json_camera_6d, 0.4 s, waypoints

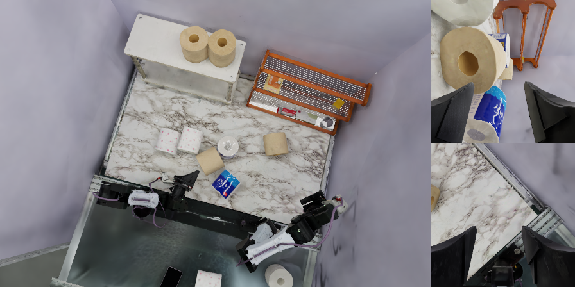R 415 256 1196, 58 -23 78, 53 84 -15, 67. L -98 146 1403, 39 -87 29, 13 -26 -96, 73. Camera 1522, 0 -18 -98
{"right": {"position": [0.415, 0.256, 1.196], "rotation": [0.615, -0.498, -0.611, 0.529, 0.836, -0.149], "gripper": 0.067}, "left": {"position": [-0.098, 0.146, 1.403], "rotation": [-0.911, -0.412, -0.014, 0.133, -0.261, -0.956], "gripper": 0.073}}

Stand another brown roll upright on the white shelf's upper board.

{"right": {"position": [0.415, 0.256, 1.196], "rotation": [0.615, -0.499, -0.611, 0.529, 0.835, -0.149], "gripper": 0.068}, "left": {"position": [-0.102, 0.145, 1.415], "rotation": [-0.908, -0.415, -0.064, 0.185, -0.260, -0.948], "gripper": 0.074}}
